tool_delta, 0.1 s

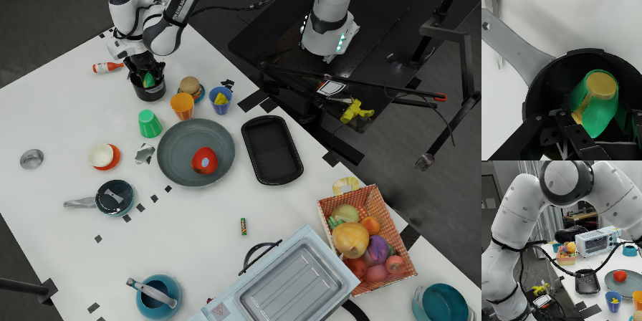R -316 1016 840, 0 100 1, 97 0 -23, 46. Camera 1081, 0 89 46, 100 0 0

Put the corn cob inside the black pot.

R498494507500500500465
